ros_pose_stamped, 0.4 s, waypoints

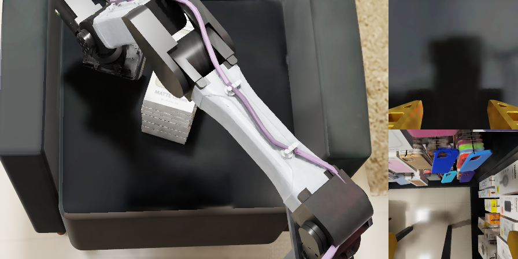R 274 -254 617, 47 0 -88, -1 -100 -1, 93. L -258 654 42, 15 31 -94, 94 -34 3, 52. Camera -271 14 1236, 11 38 -92, 99 -9 8
right_pose: {position: {x: 0.2742, y: -0.2543, z: 0.6170}, orientation: {x: -0.970, y: 0.005, z: -0.242, w: 0.001}}
right_gripper: {position: 0.0930}
left_pose: {position: {x: -0.2579, y: 0.6542, z: 0.0422}, orientation: {x: -0.805, y: -0.568, z: -0.150, w: 0.085}}
left_gripper: {position: 0.0518}

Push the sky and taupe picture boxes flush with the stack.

right_pose: {position: {x: 0.2741, y: -0.2542, z: 0.6170}, orientation: {x: -0.970, y: 0.005, z: -0.242, w: 0.001}}
left_pose: {position: {x: -0.2701, y: 0.6568, z: 0.1294}, orientation: {x: -0.836, y: -0.528, z: -0.122, w: 0.088}}
left_gripper: {position: 0.0515}
